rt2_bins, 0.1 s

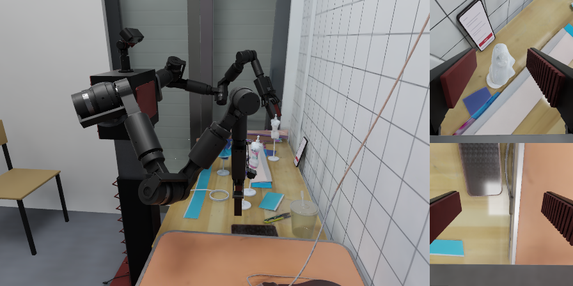R 445 -438 136, 2 0 -100, 0 -100 0, 86. L 627 273 263, 38 -36 -85, -70 -72 0, 58. Camera 448 -1217 640, -9 93 -34, 99 10 0

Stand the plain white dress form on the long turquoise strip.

0 128 128 128 128 128 128 0 128 128 128 128 128 128 209
